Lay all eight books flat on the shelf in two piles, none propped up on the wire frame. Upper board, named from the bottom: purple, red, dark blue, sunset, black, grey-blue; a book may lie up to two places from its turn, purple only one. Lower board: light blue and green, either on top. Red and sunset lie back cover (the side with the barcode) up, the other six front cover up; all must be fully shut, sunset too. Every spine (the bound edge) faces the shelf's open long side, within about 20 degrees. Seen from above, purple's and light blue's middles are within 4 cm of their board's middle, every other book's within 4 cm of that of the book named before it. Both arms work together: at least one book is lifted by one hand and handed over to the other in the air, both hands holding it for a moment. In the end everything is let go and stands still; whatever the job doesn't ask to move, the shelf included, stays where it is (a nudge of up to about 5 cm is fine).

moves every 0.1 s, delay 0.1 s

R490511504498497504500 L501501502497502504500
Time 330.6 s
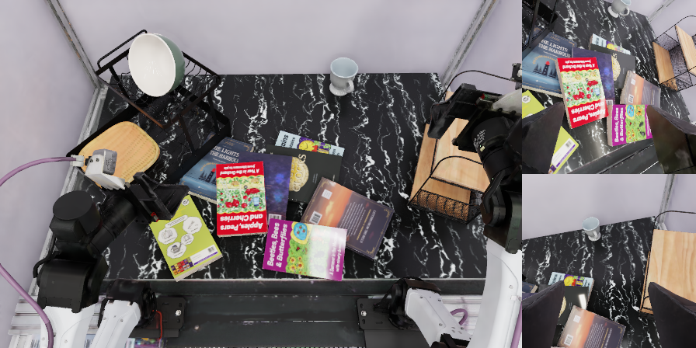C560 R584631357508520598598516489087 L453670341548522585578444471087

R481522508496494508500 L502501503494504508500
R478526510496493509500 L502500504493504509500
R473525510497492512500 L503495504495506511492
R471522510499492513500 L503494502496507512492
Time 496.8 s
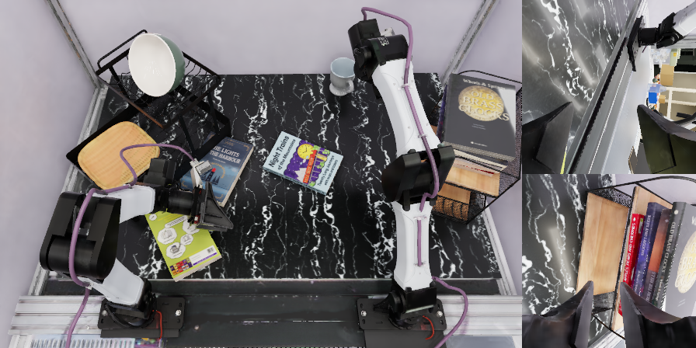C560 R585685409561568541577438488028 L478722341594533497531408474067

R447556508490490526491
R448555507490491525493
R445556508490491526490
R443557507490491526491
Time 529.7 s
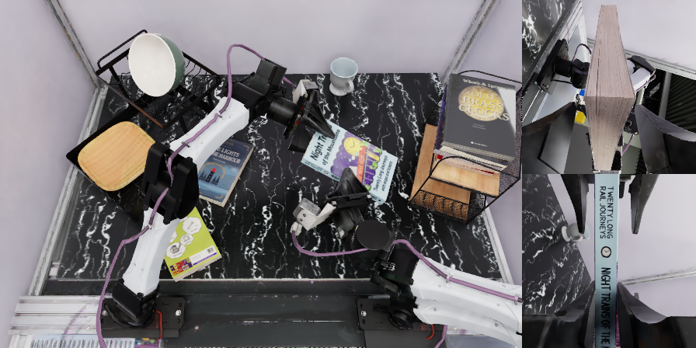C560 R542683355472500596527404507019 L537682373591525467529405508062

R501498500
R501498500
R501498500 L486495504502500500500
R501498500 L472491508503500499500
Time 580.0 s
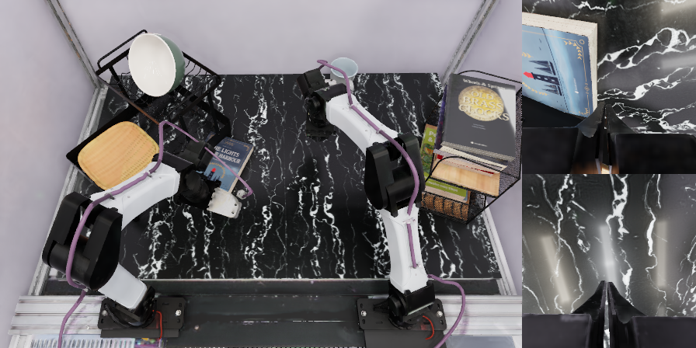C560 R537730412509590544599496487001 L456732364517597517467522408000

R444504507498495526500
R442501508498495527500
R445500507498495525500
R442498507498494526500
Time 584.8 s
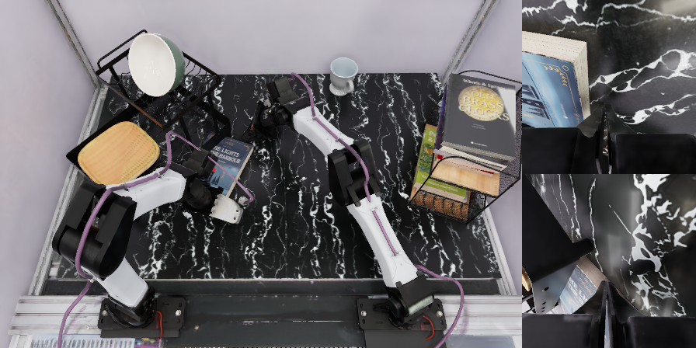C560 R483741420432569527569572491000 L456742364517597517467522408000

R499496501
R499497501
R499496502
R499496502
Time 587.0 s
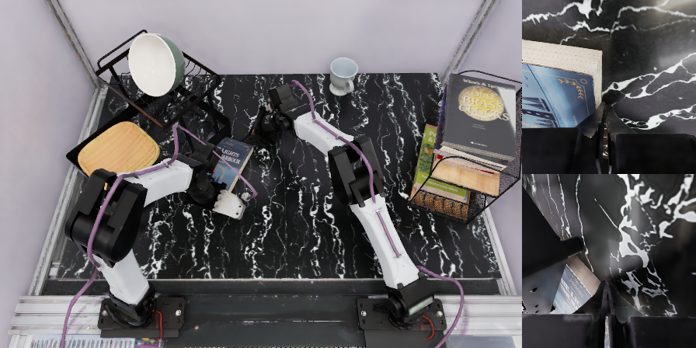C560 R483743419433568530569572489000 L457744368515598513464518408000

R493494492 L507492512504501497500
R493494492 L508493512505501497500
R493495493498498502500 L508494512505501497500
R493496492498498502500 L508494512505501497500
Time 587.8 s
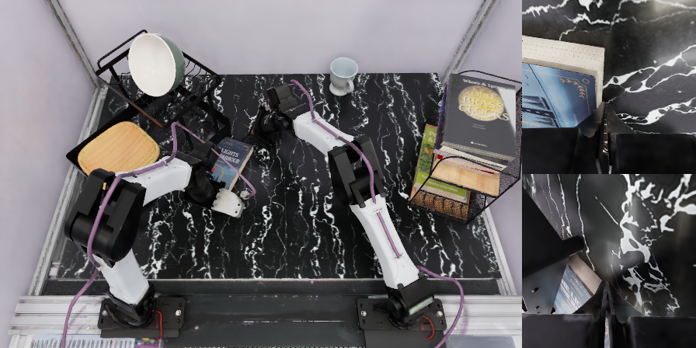C560 R484743418435569532570570488000 L456743368514598512464516408000

R494497494499497502500 L508495511505501497500
R494497494499497502500 L507495511505501497500
R494497494499497502500 L507495511505501497500
R494497495499497502500 L508495511505501497500
R494497495499497502500 L508495511505501497500
R494497495499497502500 L508495511505501497500
R494497495499497502500 L507495511505501497500
R494497495499497502500 L507495511505501497500
R495496495499498502500 L508495510505501497500
R496495494499498502500 L509495508505501497500
R498496493499498502500 L511495506505501496500
R500496491498498501500 L513495505504500496500
R502497489498498501500 L516495503504500496500
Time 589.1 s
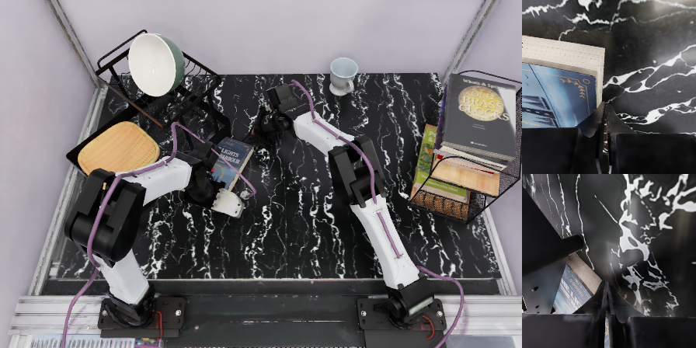C560 R484742418436570532570570488000 L456743368514598512464516408000

R504498489497498501500 L520495501505500495500
R506499488497498501500 L525495498505500495500
R507499488497498501500 L528495498505499494500
R509499486497498501500 L530494497506498493500
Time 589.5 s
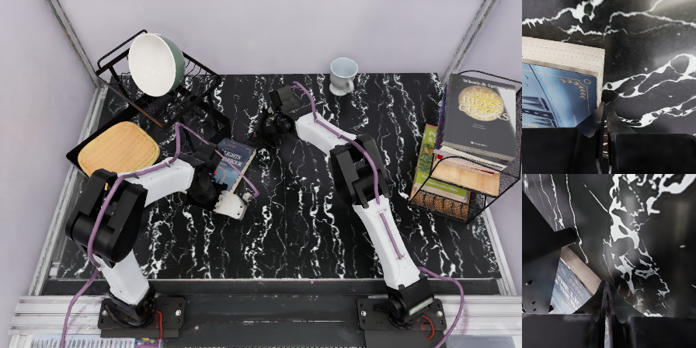C560 R486743416437571531571569486000 L458743366514599510464514408000

R511499485496498501500 L530494496506498493500
R513499483496498501500 L533494494506497492500
R515500481495497500500 L536494493506496491500
R517500480494497500500 L538493492506495491500
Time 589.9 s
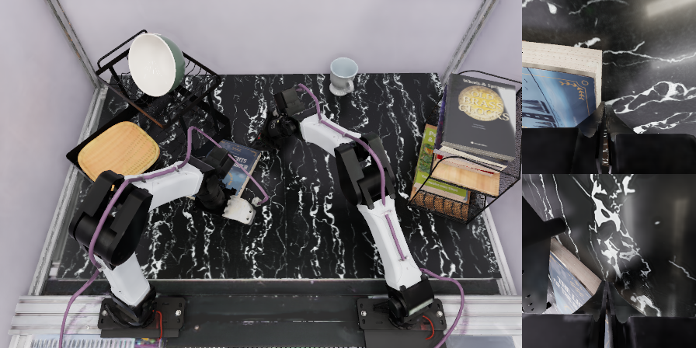C560 R490743413438572531572568484000 L464743361514599508465513407000

R518501480494497500500 L538493492507494490500
R520502479494496500500 L538493493507493490500
R522503479493496500500 L538493494507493490500
R522503480493496500500 L539493495507493490500
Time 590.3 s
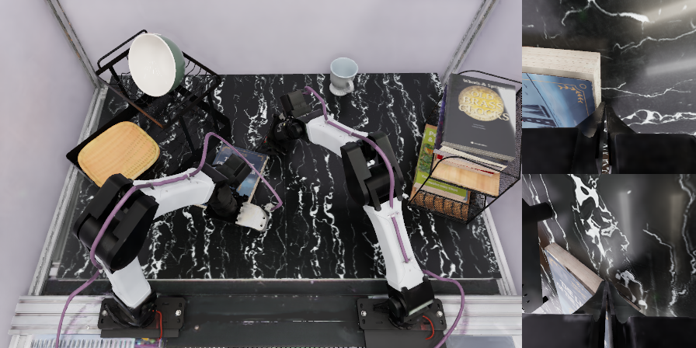C560 R494742409440574529573566481000 L472743356516598507468512406000

R522504480493495499500 L539493495507493491500
R523505479492496499500 L539493496507492491500
R524506480491496499500 L537493497507492492500
R521506483492497500500 L529493502507493493500
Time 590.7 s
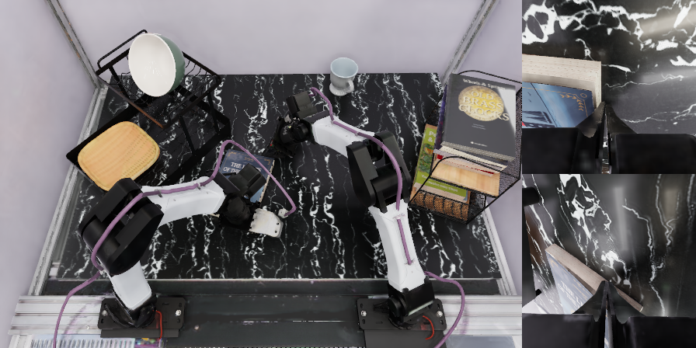C560 R499741405441576527575564482000 L482743350521598508473514405000

R520507486492497500500 L526494506507493494500
R520508487492498500500 L523495508506493495500
R520509487492498499500 L522496508506494495500
R521510487491499499500 L520497509507495496500
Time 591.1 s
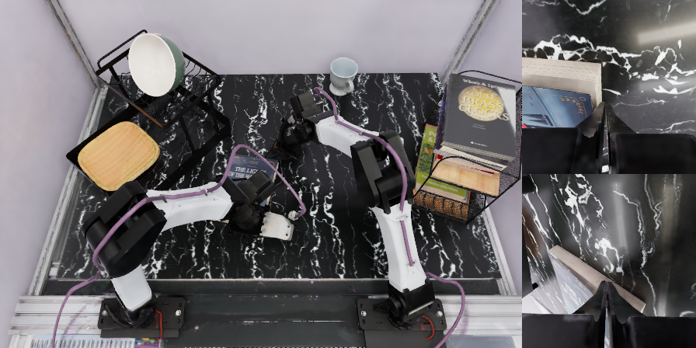C560 R501740403441577525575563483000 L488742347524597508477514404000

R519510487491499499500 L516496510507495496500
R519510487491499499500 L515496511507495497500
R519510487492499499500 L514497511507495498500
R520511487491499499500 L513497511507495498500
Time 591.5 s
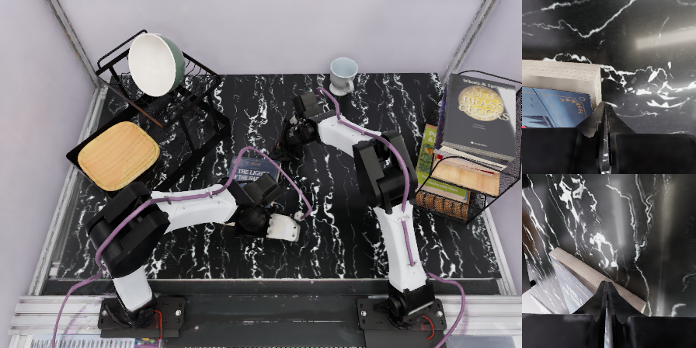C560 R503740402441577524576563483000 L492742345526596508479514403000

R520511487491499498500 L512498511507496498500
R518511488491499499500 L509498513508496498500
R517511489491500499500 L506498514508496499500
R517511490492500499500 L504498514508497499500
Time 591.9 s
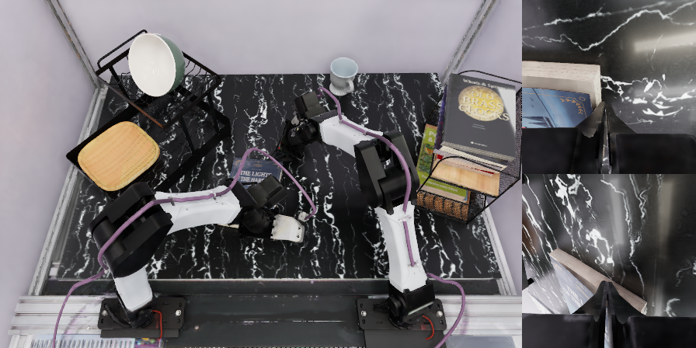C560 R504740401441578523576563484000 L494742344527596508481513403000

R516511490492500499500 L503498515508497500500
R516511490492500499500 L503498515508497500500
R515511490492500499500 L502498515508497500500
R511510492493500498500 L502497515508497500500
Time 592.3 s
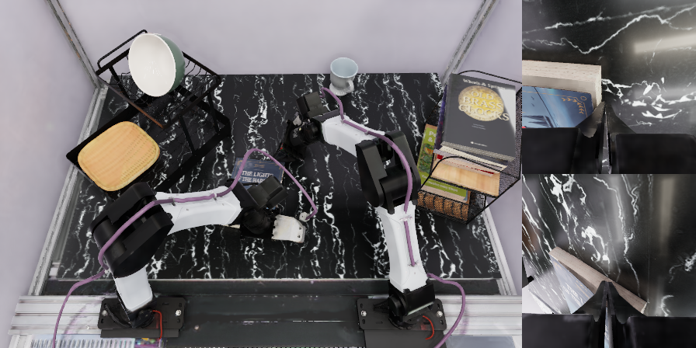C560 R506740400441578521576563482000 L495742344528596508481514403000

R506508493495500498500 L501497515508497500500
R502507495497500498500 L500497515507497501500
R501507496 L499497515507497501500
R501507496 L499497515507497501500
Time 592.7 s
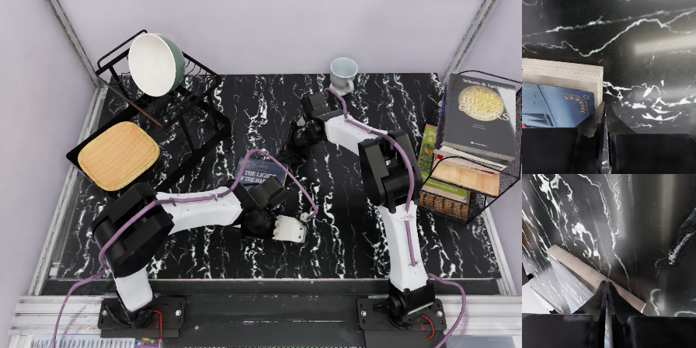C560 R508741399441578519576562480000 L496742343528596508481514403000

R501507496498500498500 L499497515507497501500
R501507496 L499497515507497501500
R501507496498500498500 L499497515507497501500
R501507496 L499497515507497501500
R501507495498500498500 L499497515507497501500
R501507496498500498500 L499497515507497501500
R501507496498500498500 L499497516507497501500
R503503503 L496497502507497501500
R505500511 L492497488507497501500
R504500511 L492497489507497501500
R502501513 L488498493507496502500
R501507514 L483501495503495504500
R502511516503502498500 L478505496502495506500
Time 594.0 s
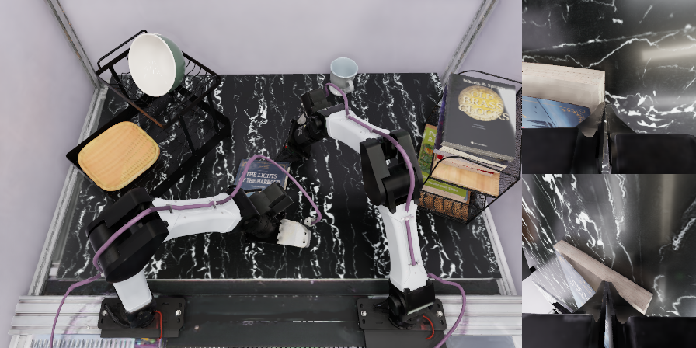C560 R508738398440579514576561479000 L499740341533594512480519404000

R502499516503502498500 L477493497502495506500
R503486516503502498500 L477480497502496506500
R503474515503502498500 L478469496501496507500
R504467515504502498500 L478462496501497508500
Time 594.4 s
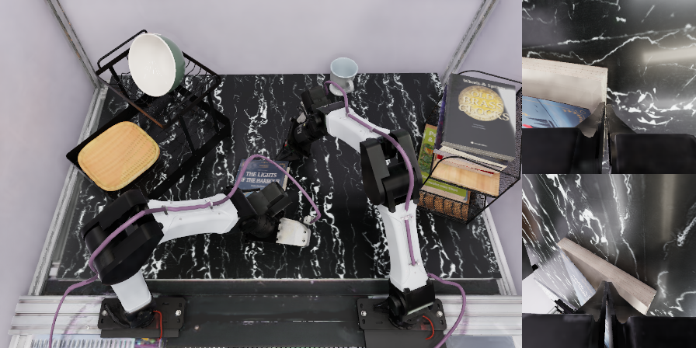C560 R508736398440579512576561478000 L499737342534593514482521404000

R505475515505503497500 L480461506498493508500
R506484515506503497500 L479462516497489507500
R507491514506503497500 L479474515497490507500
R507493513506503497500 L479483528498486505500
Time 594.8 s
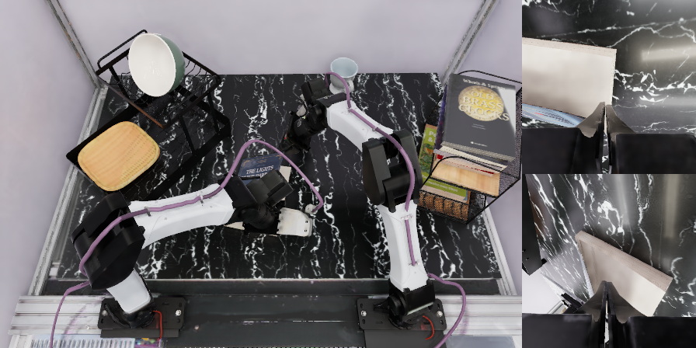C560 R507730399439578511575562478000 L498726343533593514486519403000

R505494511506503496500 L482490539499483504500
R503494510506502496500 L484493546499481503500
R512488499507500495500 L485494557501479501500
R518482484507497494500 L488494564503478499500
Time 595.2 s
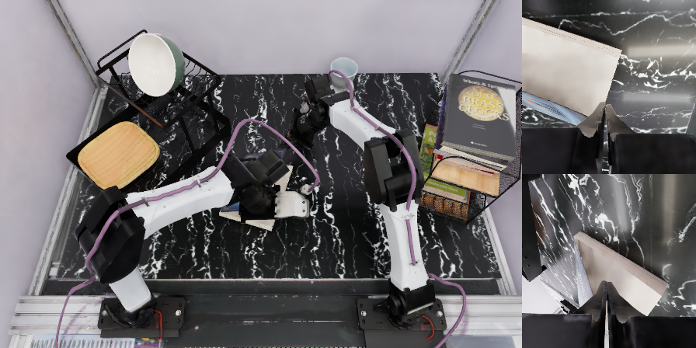C560 R510730403441579517576561478000 L495722348529595509495511401000

R521480470506494494500 L491491567505478497500
R521487456504491494500 L497488572508480495500
R523494467510491493500 L489496544498483498500
R528502478515492493500 L483509521489486501500
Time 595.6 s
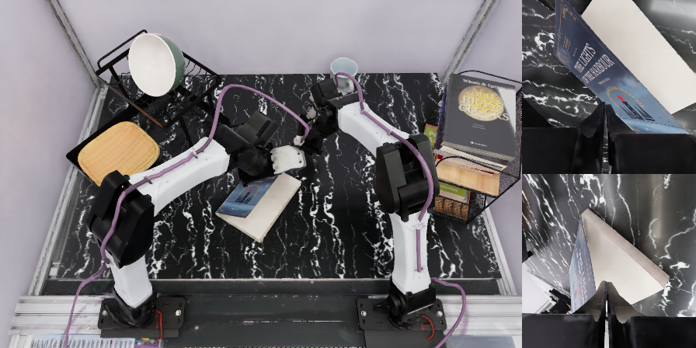C560 R515725389445583511581556482000 L496715373536589528518523404000

R525503494516495493500 L482518504485489504500
R523503497519494493500 L482519504483488503500
R522502499521494492500 L484519505481488502500
R524505491521493489500 L485519509480487501500
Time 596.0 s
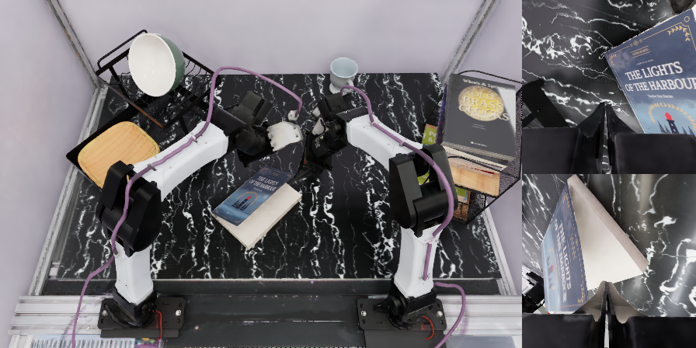C560 R521726376447584507584554491000 L496712386537587534529524407000

R520503501521495490500 L484521500479489502500
R515502502522494490500 L485527496478488504500
R513503500521494489500 L488531493476487505500
R513505491520492487500 L491534498476486505500
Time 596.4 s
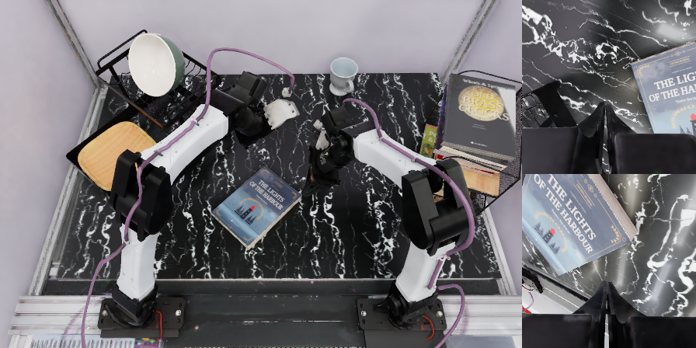C560 R525725365450587506587550501000 L495711397537586536539521410000

R511503499519494489500 L488535491476487506500
R511502499519494488500 L484539489476486507500
R513505496518495487500 L484539487476485507500
R513507487517493486500 L486539493477484507500
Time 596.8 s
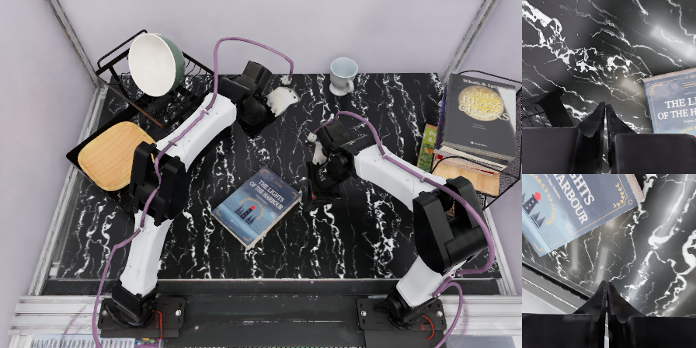C560 R526725353456590507589542516000 L497715406534587535550515414000

R512505495516496488500 L484538487479486507500
R510505497517496488500 L480544481478487509500
R509507496517496488500 L478548474477489510500
R508511488517494487500 L481549478478490509500
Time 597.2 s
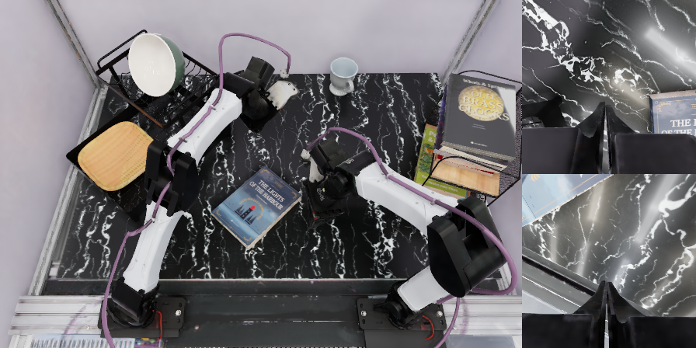C560 R527725341463593506590534528000 L498721412531589534558510419000

R507508497516496489500 L482544476479491509500
R506508499517497490500 L481536472480493509500
R504509498517497490500 L481526469482495508500
R504511488517496489500 L483518470484496507500
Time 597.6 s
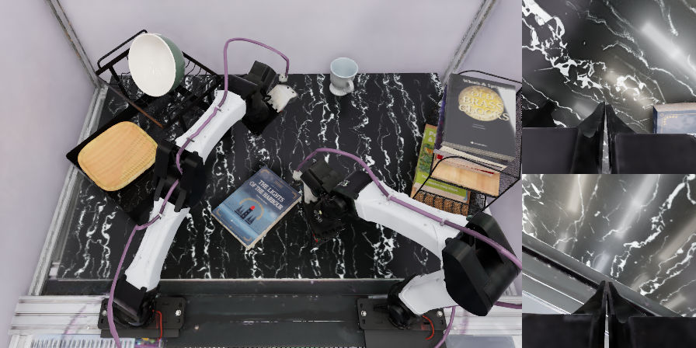C560 R528727329471595506588524541000 L498728414528591531562507422000

R502508498516499491500 L483517470484496507500
R501507499516500492500 L483517470484496507500
R500508498516500492500 L484517472485497507500
R500510488516498491500 L486515476487498506500
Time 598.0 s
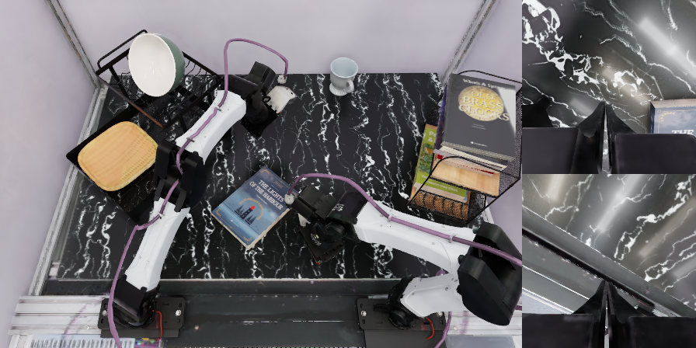C560 R529728318478597506584515553000 L497729412527592528564505423000

R499507496515500494500 L488513480490499505500
R499506497517501495500 L491508484492500504500
R498505499517501496500 L494504488495500503500
R496506496518500496500 L496503491496501502500
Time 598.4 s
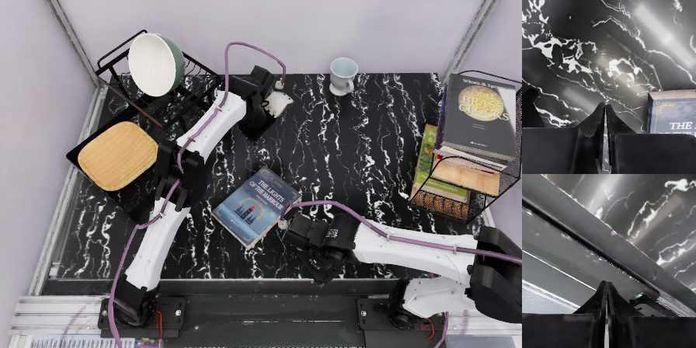C560 R531729307486599507578507562000 L494731408523595522565502424000

R494505506516503499500 L498510494496501502500
R492504519515507501500 L499516496496501501500
R491504526514509503500 L500519497497501501500
R489503527513508504500 L501519499497501500500
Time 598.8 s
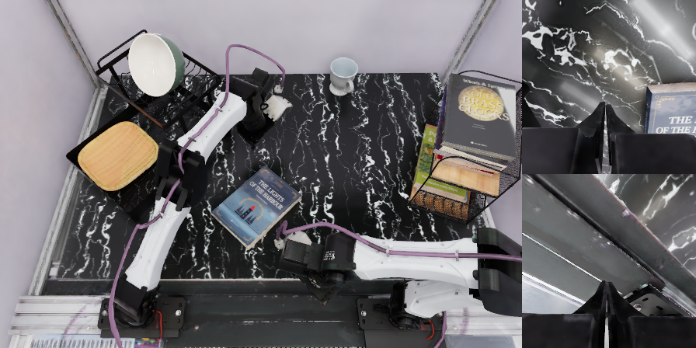C560 R532730300491599510574500567000 L493734406520596518565500424000

R488503526513507504500 L502516500
R488503526513507505500 L503515502499501499500
R488503524512506505500 L503512502
R489503521510505504500 L503512502499501499500
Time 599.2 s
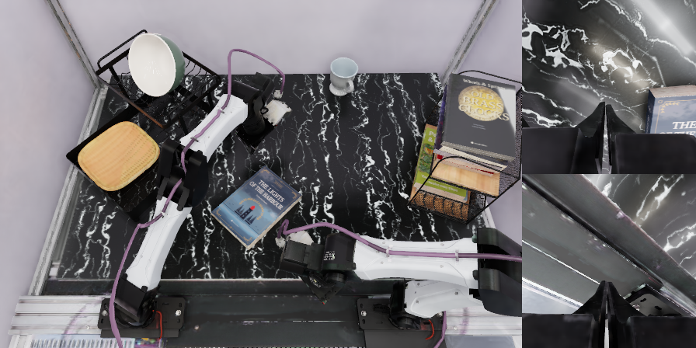C560 R532730302491599513576498565000 L492737405519597515565499424000

R489501518508503504500 L503514502
R491500513506501503500 L504515502498501499500
R494500508504500502500 L504511502
R497501503 L505506503
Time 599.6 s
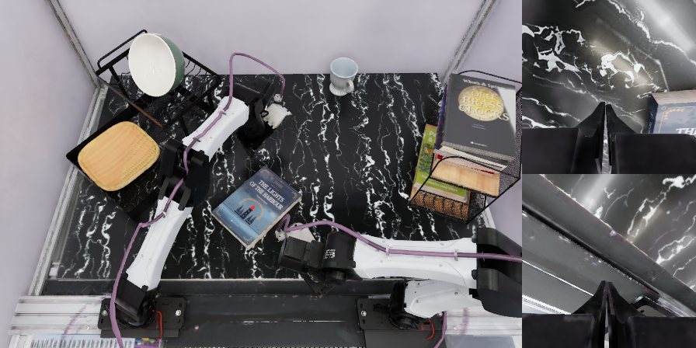C560 R530731306488597521579496562000 L492741405518598513565498424000

L505500504501501497500
L505497504502501497500
R502501498 L505497504502501497500
R502500498 L505497504502501497500
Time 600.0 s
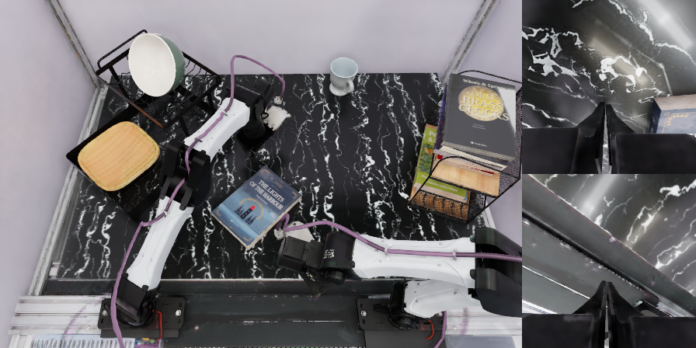C560 R529731307488597522579496561000 L492743405517598512565498424000

R502500498 L505497504501501497500
R501500498 L504497503501501498500
R502500498 L503497502
R502500498 L501499502
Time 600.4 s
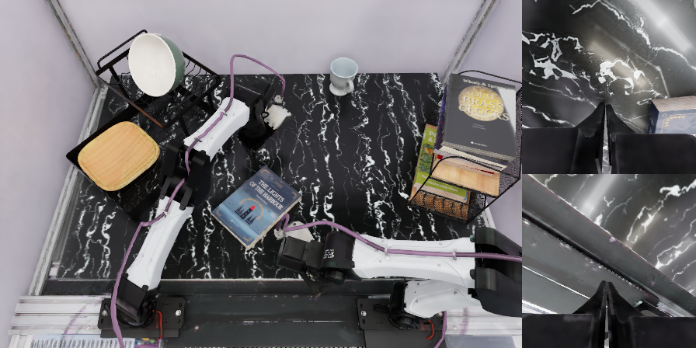C560 R529731307488597522579496561000 L493742405519597512565497424000

R502500499
R501500499
R501500499
hold
hold
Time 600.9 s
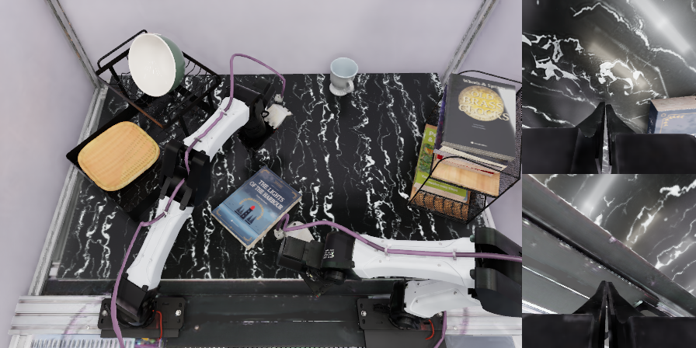C560 R529731307488597522579496561000 L493742405520597513565497424000

hold
hold
hold
hold
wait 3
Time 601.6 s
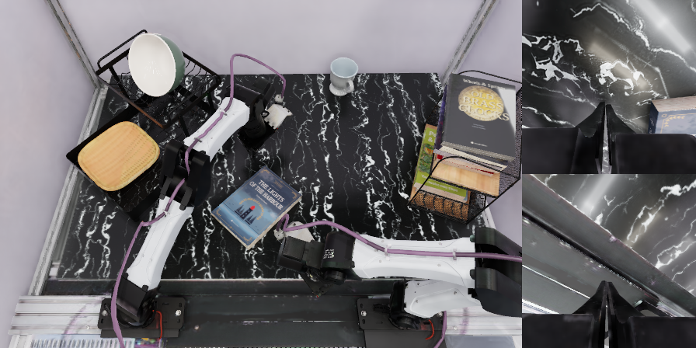C560 R529731307488597522579496562000 L493742405520597513564497424000

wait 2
L500499499
hold
L499499497
L499499496
L498499494
L498496493
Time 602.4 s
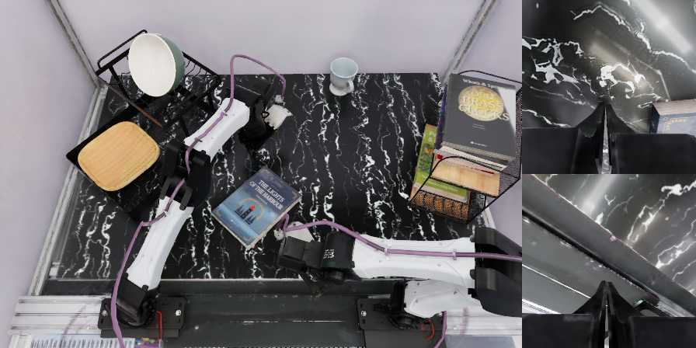C560 R529731307488597522579496562000 L493743406520597513564497424000

L498493492
L498493491
L498493489
L497493488
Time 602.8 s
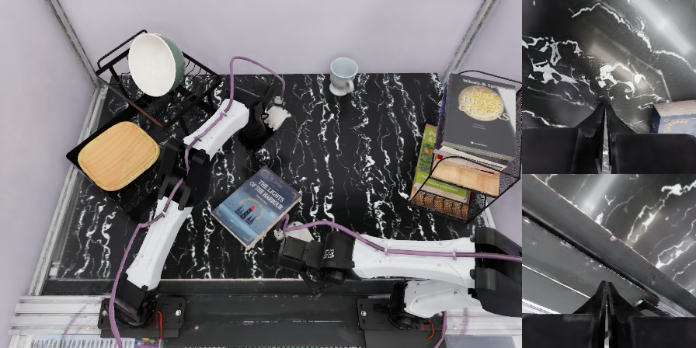C560 R529731307488597522579496562000 L493744405520597514564497424000

L495494486499498501500
L493494484498497501500
L491494483497495502500
L490494483497494502500
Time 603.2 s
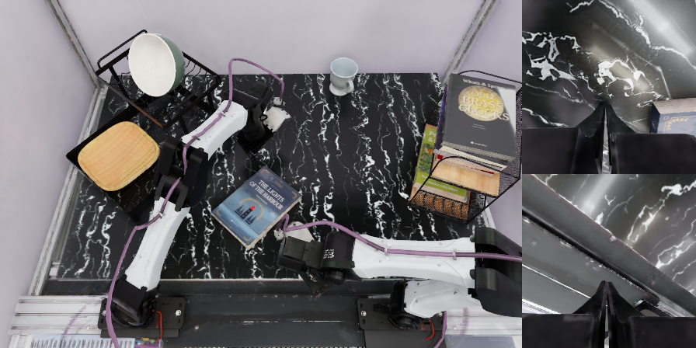C560 R529731307488597522579496562000 L492744404521597514565497424000

L489494484497492502500
L486495483497491503500
L484495482497490503500
L482495482497488503500
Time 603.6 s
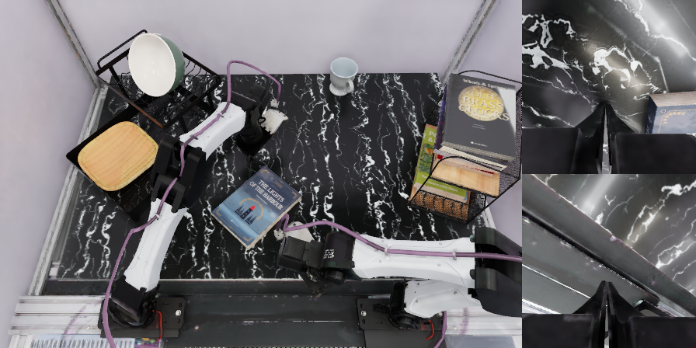C560 R529731307488597522579496562000 L491744402520597514568496426000

L480495480497487504500
L479495479497485504500
L477495476497484505500
L476496473497482505500
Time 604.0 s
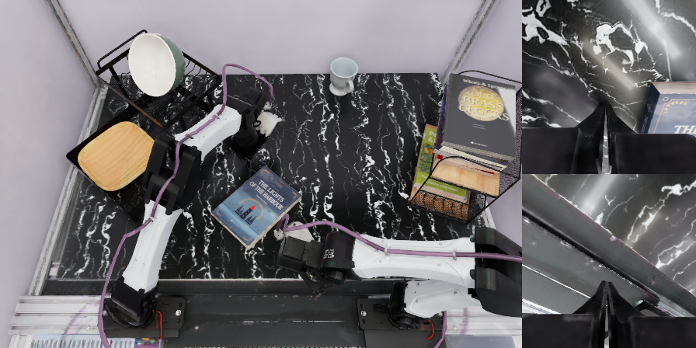C560 R529731307488597522579496562000 L488744398518597514574495433000

L475496470497480505500
L475496468497478505500
L476496466496477505500
L477496465496476505500
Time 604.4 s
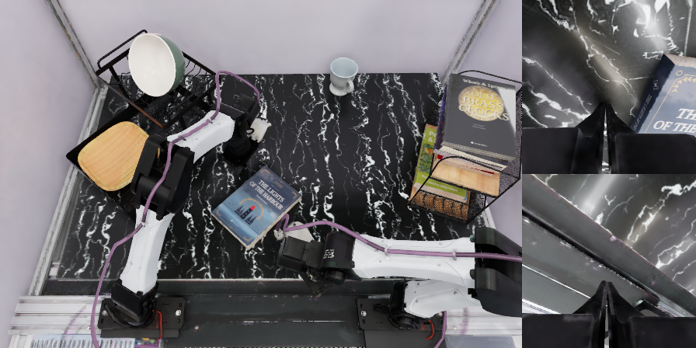C560 R529731307488597522579496562000 L482744390514598513584495446000

L480496464496476505500
L481496462496476505500
L484496461496477505500
L487496460496477504500
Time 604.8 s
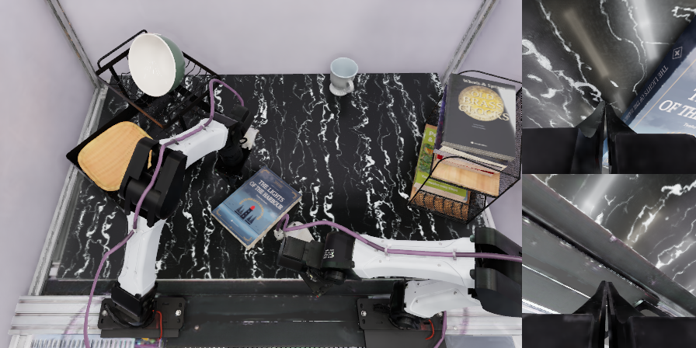C560 R529731307488597522579496562000 L478744382509599511592496461000

L490496459496478504500
L493496458496478504500
L497495458496479504500
L500495456496479503500
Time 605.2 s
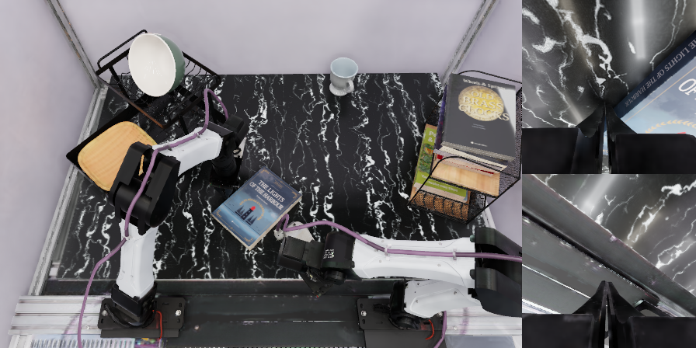C560 R529731307488597522579496562000 L474744372504600508598497483000

L504496453494480502500
L505496455494480502500
L505495465495485501500
L505495467495486501500
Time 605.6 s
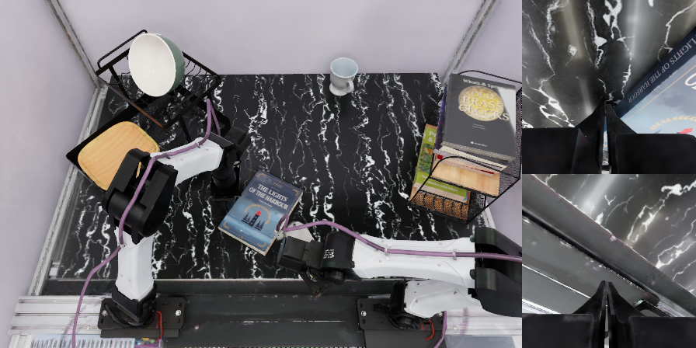C560 R529731307488597522579496562000 L475744363501600506600499499000

L504495469496488501500
L504495468495489501500
L504495470495491501500
L503495474496492501500
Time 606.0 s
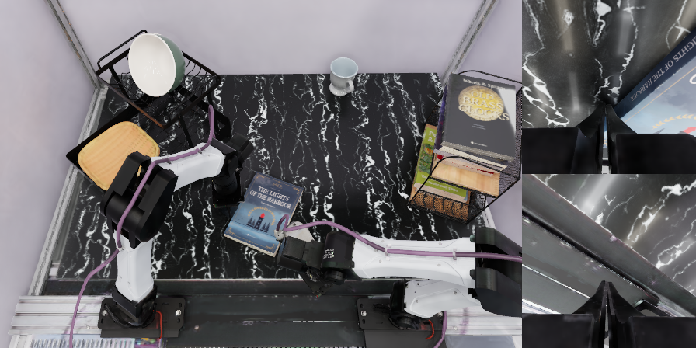C560 R529731307488597522579496562000 L477744358501600504600499510000

L502495475496493500500
L502495475496494500500
L503494475496494500500
L504494475496494500500
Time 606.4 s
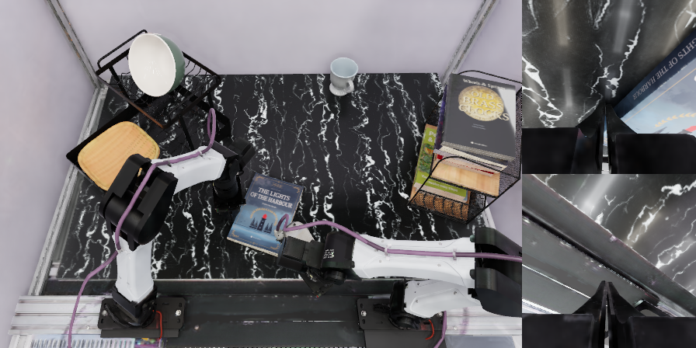C560 R529731307488597522579496562000 L477744355500600502599499515000

L503494478496495500500
L501494480497497500500
L499494483497498500500
L499495483497498501500
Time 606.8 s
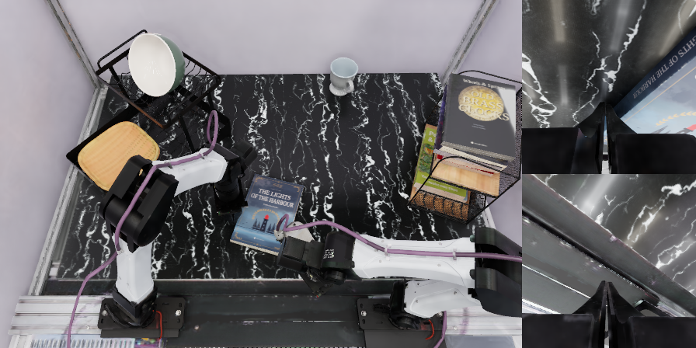C560 R529731307488597522579496562000 L479744353501600501598499519000

L499494484
L499494484
L499495486
L498496491
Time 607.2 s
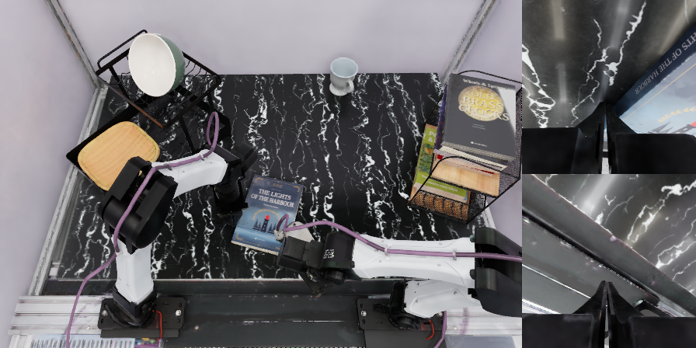C560 R529731307488597522579496562000 L479743351500600500598500520000

L498499496
L498501499
L498501500
L498501501
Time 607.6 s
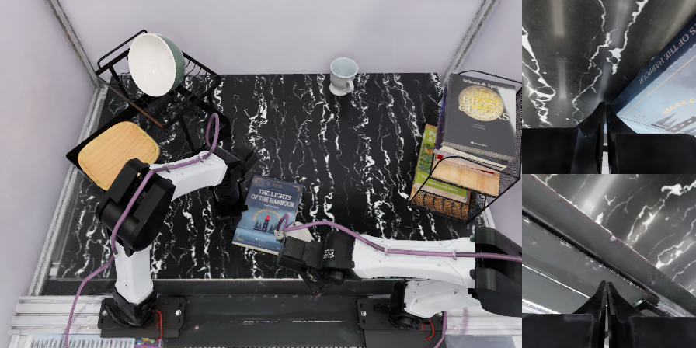C560 R529731307488597522579496562000 L479742349500600498598500520000

L498501501
L498501501
L499501502
L499500502
L500500502
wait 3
L501500501500501495500
L502500500499501491500
L503500499498501488500
L504498500497501485500
L510498498498501487500
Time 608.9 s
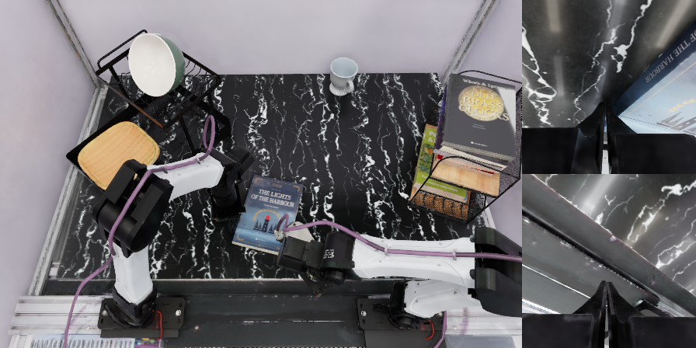C560 R529731307488597522579496562000 L478743347505600496598496521000

L515498495499501490500
L521498491500502493500
L523498490501501495500
L527498487500501495500
